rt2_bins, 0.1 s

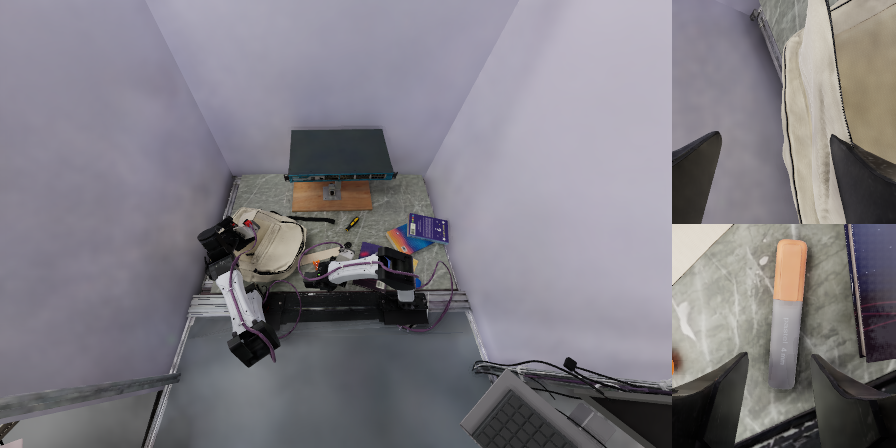R 117 -31 47, 59 -29 -75, -44 -90 0, 46. L 256 400 215, 93 0 -38, -31 -58 -75, 80. Camera -180 12 975, 51 -3 -86, -2 -100 3

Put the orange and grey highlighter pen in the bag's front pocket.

0 128 128 126 129 128 129 124 128 128 128 128 128 128 23
